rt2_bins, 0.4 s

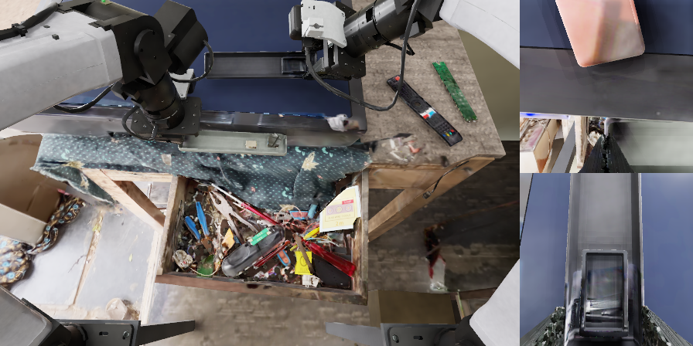R 449 -81 178, 26 58 -77, 94 2 34, 47. L 343 153 97, 13 3 -99, -2 -100 -4, 1. Camera 53 2 552, 43 0 -90, 1 -100 0

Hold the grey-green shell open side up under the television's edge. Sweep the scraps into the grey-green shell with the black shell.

0 143 194 122 127 119 128 246 130 170 128 127 128 128 255
